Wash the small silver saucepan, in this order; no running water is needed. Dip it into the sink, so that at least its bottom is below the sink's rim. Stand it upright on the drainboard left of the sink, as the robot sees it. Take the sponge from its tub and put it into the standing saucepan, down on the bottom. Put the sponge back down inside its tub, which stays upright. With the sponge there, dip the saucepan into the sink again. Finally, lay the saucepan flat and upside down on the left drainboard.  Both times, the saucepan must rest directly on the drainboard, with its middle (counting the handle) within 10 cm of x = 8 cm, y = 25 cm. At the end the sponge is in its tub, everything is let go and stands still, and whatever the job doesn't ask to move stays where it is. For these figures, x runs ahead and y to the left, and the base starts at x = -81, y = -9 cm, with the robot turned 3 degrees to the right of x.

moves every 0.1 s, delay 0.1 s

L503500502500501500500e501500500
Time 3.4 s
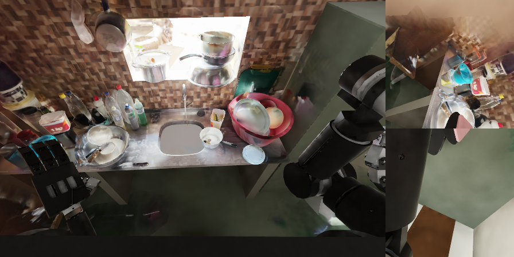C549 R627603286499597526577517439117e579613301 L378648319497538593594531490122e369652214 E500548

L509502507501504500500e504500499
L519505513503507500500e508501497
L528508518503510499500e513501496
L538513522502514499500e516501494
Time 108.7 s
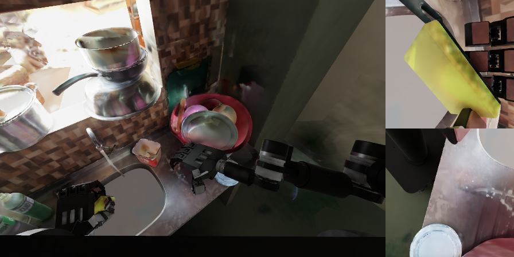C549 R497672322423554466502556583112e620625297 L397681309565514575576491436020e371641181 E500548

L426490419493484505500e462446457
L440487431494487505500e469452468
L456488448495491504500e477462479
L475493470497495503500e486477489
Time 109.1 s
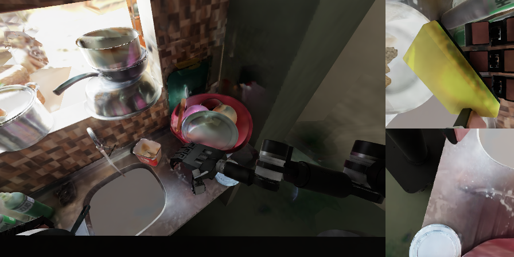C549 R497672322423554465502556583112e620625297 L365676276544526586590493456020e356620164 E500549

L491498489e495492497
L499500498
hold
hold
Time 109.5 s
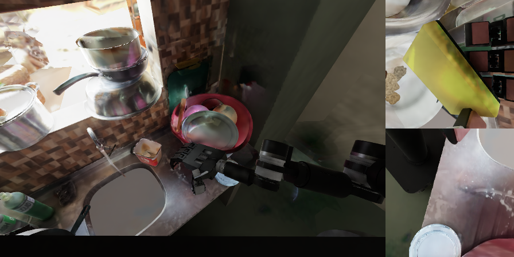C549 R497672322423554466502556583112e620625297 L363675273542527586590494458020e353616162 E500549

hold
L500506500
L500512500
L500512501
L500512501
L500514500501500499500
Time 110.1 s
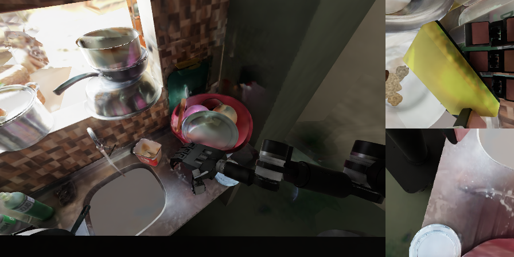C549 R497672322423554466502556583112e620625297 L363680273542528586590494458020e354618164 E500549

L500512500
L500512501
L500514501
L500512501
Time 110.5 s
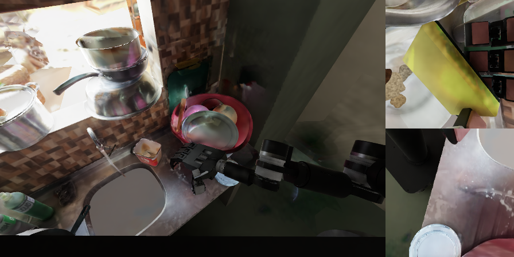C549 R497672322423554466502556583112e620625297 L363686273543526586590493457020e355622166 E500548

L500512501
L500513500
L500512500
L500511501501500500500
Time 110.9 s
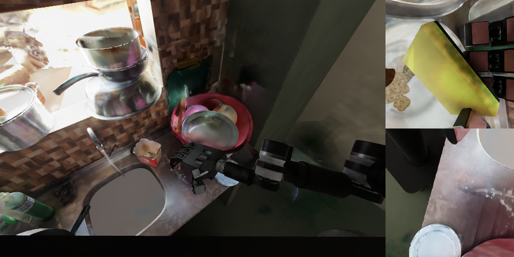C549 R497672322423554466502556583112e620625297 L363690273543526586590493458020e356625168 E500548

L500510501
L500509501
L500508501
L500505500
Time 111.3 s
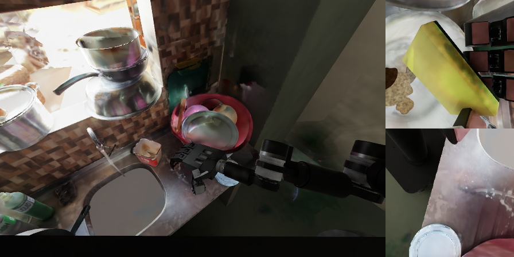C549 R497672322423554466502556583112e620625297 L363695273543526587590494457020e358628170 E500548

L500505500
L500506500
L500506501
L500505501
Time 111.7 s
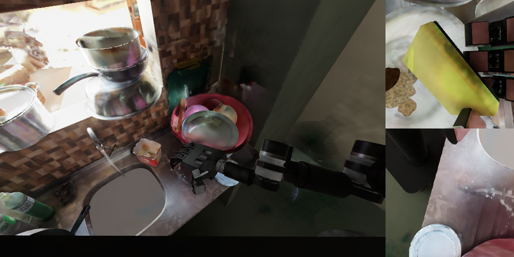C549 R497672322423554466502556583112e620625297 L363697273543526587590494457020e358629171 E500548

L500505500
L500504500
L500504500
L500504500501501499500
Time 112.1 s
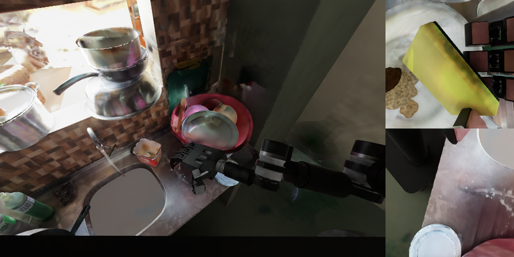C549 R497672322423554466502556583112e620625297 L362699273543526587590494457020e359631172 E500548

L500503501
L500503501
L500503500
L500503500
